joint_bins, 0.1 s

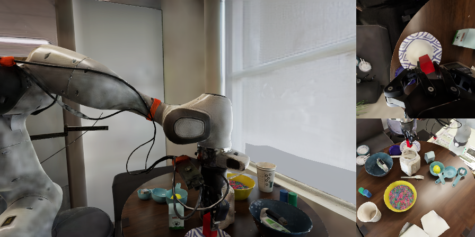R joints -6 -12 -16 -128 -4 114 -8, 436 -190 97, -2 3 -100, 20 98 3, 38. Camera 158 -562 416, 44 89 -7, 90 -44 -2

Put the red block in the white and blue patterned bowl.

128 126 128 126 127 128 130 0
